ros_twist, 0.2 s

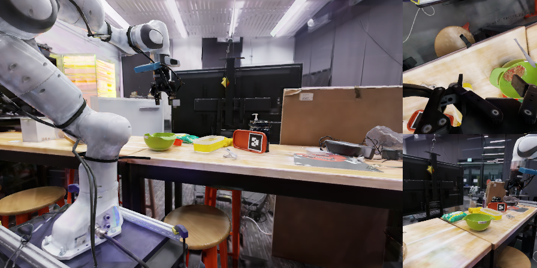R 323 -22 256, 9 0 -100, 21 98 2, 88. Camera -382 -568 234, 89 44 -13, 45 -89 1

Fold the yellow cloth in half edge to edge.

twist: {linear: {x: 0.170, y: -0.025, z: 0.055}, angular: {x: 0.04, y: -0.01, z: -0.75}}
gripper: {position: 0.088}
